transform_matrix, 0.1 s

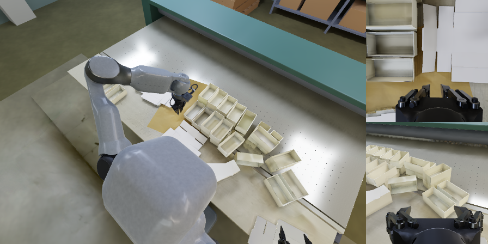R 298 -442 260, 75 33 -57, 39 -92 -1, 89. L 459 324 179, 5 4 -100, -100 0 -5, 23. Camera 14 -103 1092, 39 34 -86, 67 -75 0
right matrix: 0.526 0.393 0.754 0.298 0.215 -0.919 0.329 -0.442 0.823 -0.011 -0.568 0.260; gripper: 0.089
left matrix: 0.006 -0.999 0.052 0.459 -0.999 -0.004 0.044 0.324 -0.044 -0.053 -0.998 0.179; gripper: 0.023

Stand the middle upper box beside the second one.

left matrix: -0.003 -0.998 0.060 0.482 -0.999 0.005 0.037 0.262 -0.037 -0.060 -0.998 0.181; gripper: 0.025
